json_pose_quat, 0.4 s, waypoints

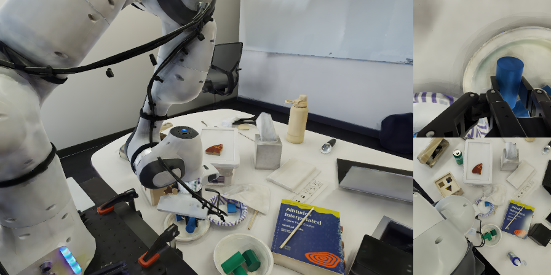R 353 -7 34, 8 7 -99, -52 86 2, 28. Camera -21 -459 622, 63 64 -44, 70 -71 -2
{"arm": {"position": [0.353, -0.007, 0.034], "rotation": [0.049, -0.268, 0.962, 0.024], "gripper": 0.028}}

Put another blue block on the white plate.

{"arm": {"position": [0.363, -0.011, 0.028], "rotation": [0.060, -0.278, 0.959, 0.015], "gripper": 0.000}}
